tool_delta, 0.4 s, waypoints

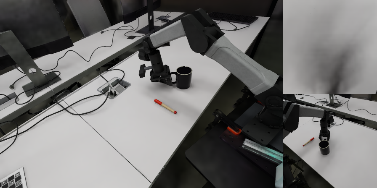R 94 497 622, 19 98 -4, 10 2 99, 43. Camera 527, -9 67 74, 99 14 0

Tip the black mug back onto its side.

R501502501500502502497
